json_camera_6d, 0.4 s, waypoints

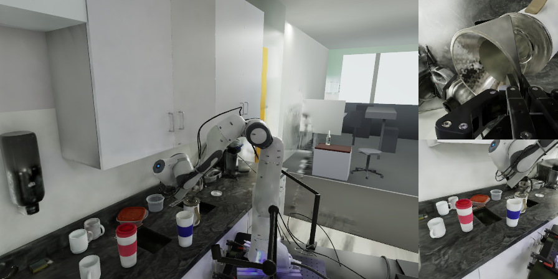R -138 305 1424, 28 53 80, -62 74 -27, 8. Camera 817, 0 -98 -22
{"arm": {"position": [-0.138, 0.305, 1.424], "rotation": [0.734, 0.416, -0.536, -0.616, 0.740, -0.270], "gripper": 0.008}}

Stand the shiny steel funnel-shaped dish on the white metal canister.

{"arm": {"position": [-0.139, 0.311, 1.425], "rotation": [0.737, 0.420, -0.530, -0.624, 0.724, -0.293], "gripper": 0.000}}
